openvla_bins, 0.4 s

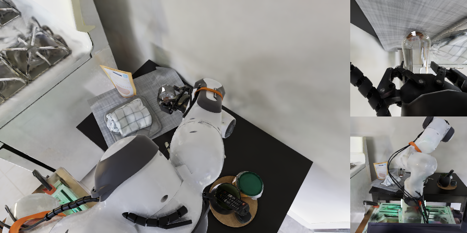R -38 -100 961, -64 -41 65, -72 60 -34, 84. Camera 912, -1 -46 -89

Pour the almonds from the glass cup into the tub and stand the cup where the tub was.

128 128 128 128 128 129 255
